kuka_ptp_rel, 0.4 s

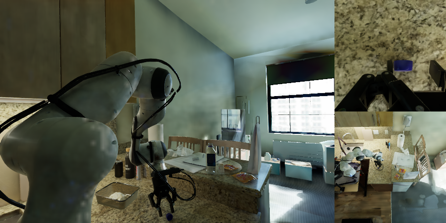R joints 6 44 16 -108 -37 120 -14, 482 113 33, -26 -48 -84, -89 45 2, 58. Camera -120 -338 490, 81 59 1, 59 -81 -2

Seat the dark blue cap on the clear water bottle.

PTP_REL {A1 -0.21, A2 0.15, A3 0.15, A4 0.04, A5 -0.12, A6 0.04, A7 -0.06}
GRIP(58.3)
